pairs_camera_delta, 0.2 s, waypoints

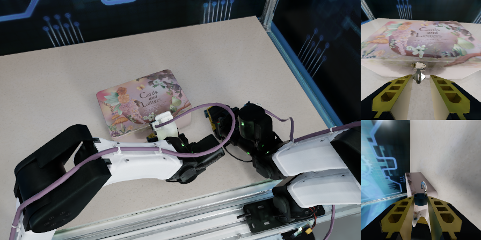R 88 -17 752, -52 -45 73, 24 75 62, 23. L -59 42 743, -40 -42 82, 89 -38 24, 32. Camera 702, 0 -54 -84

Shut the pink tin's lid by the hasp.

R: position x=+0 y=+1 z=+1 rotation rx=+0.0 ry=+0.1 rz=-0.1 grip=-23 | L: position x=-4 y=-2 z=-3 rotation rx=-0.5 ry=-1.3 rz=+0.9 grip=-1
